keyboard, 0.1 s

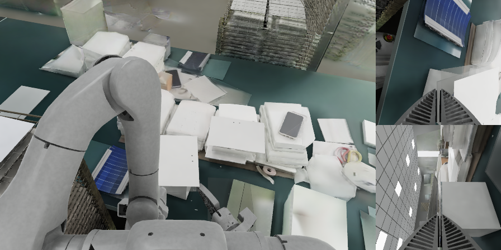R 69 848 468, -52 1 85, 1 100 -1, 2. L -80 839 442, 0 75 67, 1 -67 75, 5. Camera 982, 2 74 67, 100 -3 0

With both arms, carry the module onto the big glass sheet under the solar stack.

R> a6 r17 w5 q1 x2 L> a6 r17 w3 q1 x5
